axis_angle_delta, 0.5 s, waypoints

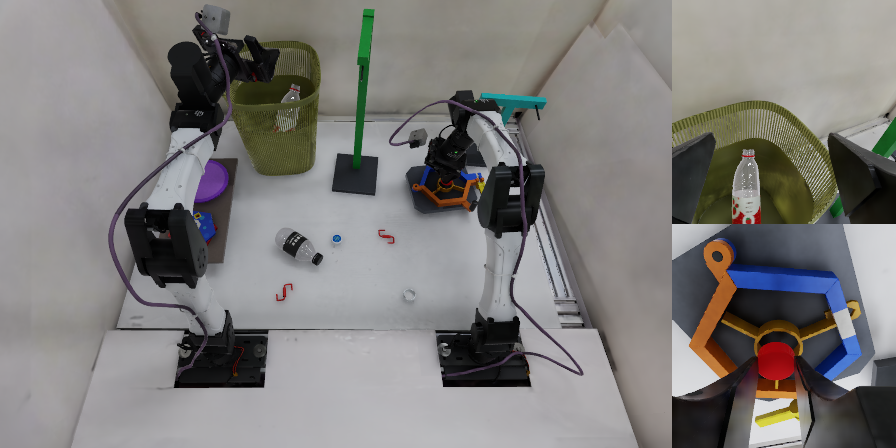R 464 -270 80, 9 25 -97, 95 -30 1, 30. L 546 208 425, 88 -45 16, -47 -87 14, 89. Camera -190 44 943, 50 -1 -87, -1 -100 0

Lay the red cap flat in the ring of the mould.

right position: 0.0 0.1 0.0; rotation: 0.63 0.61 -0.49 0.6; gripper: 1.7
left position: -1.3 0.7 -0.8; rotation: 0.17 0.98 -0.11 1.8
